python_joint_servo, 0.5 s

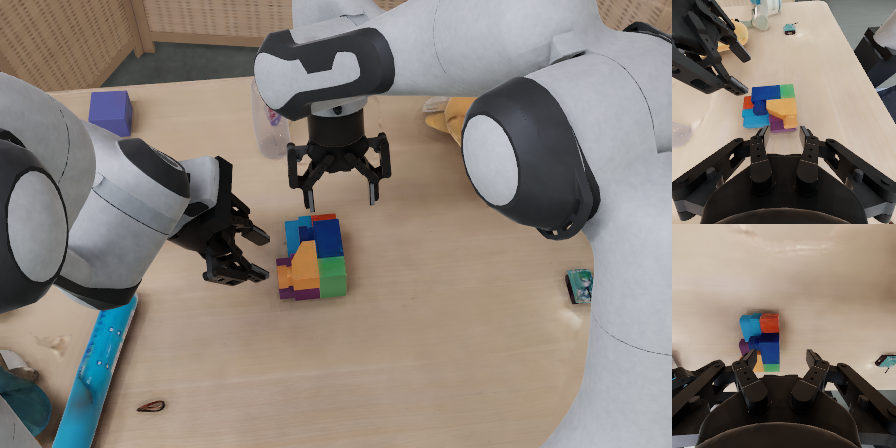R joints 4 30 16 -107 -2 115 -24, 505 -55 102, -38 -2 -93, 0 -100 2, 77. L joints 29 16 -40 -142 -54 145 90, 438 70 91, -5 -62 -79, -99 10 -2, 48. Camera -152 37 1078, 53 -7 -84, -13 -99 0
right.servo_j([0.068, 0.519, 0.281, -1.870, -0.031, 1.998, -0.419])
right.gripper.move(0.077)
left.servo_j([0.507, 0.280, -0.692, -2.480, -0.949, 2.534, 1.574])
left.gripper.move(0.048)

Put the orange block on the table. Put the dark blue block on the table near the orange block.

right.servo_j([0.093, 0.573, 0.297, -1.783, -0.007, 1.947, -0.390])
left.servo_j([0.546, 0.233, -0.714, -2.535, -1.071, 2.520, 1.615])
